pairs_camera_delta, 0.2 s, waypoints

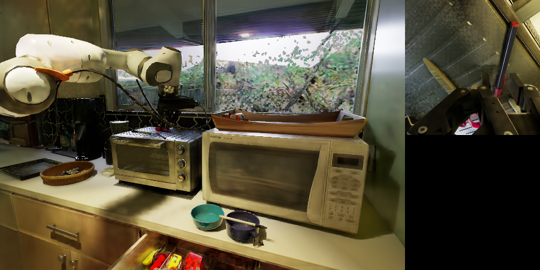R -174 -33 958, -18 83 53, -88 10 -46, 30. Camera 438, -1 -98 -18

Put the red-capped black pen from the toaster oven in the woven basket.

position x=-8 y=+6 z=-1 rotation rx=+0.1 ry=-0.3 rz=+0.7 grip=+1
